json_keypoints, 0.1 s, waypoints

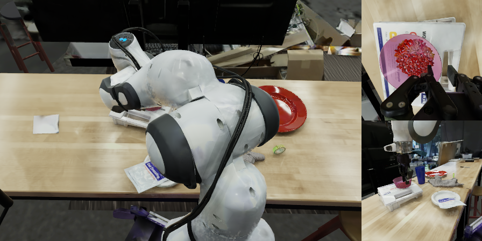R 385 414 123, 22 2 -97, -97 -7 -22, 34. Camera -212 1 908, 58 25 -78, 41 -91 0
{"arm": {"points": [358.8, 411.6, 240.3, 411.5, 416.1, 129.3, 359.2, 412.3, 117.3]}}

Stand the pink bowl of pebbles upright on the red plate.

{"arm": {"points": [359.8, 409.2, 228.5, 414.7, 411.7, 118.4, 362.1, 408.8, 105.4]}}
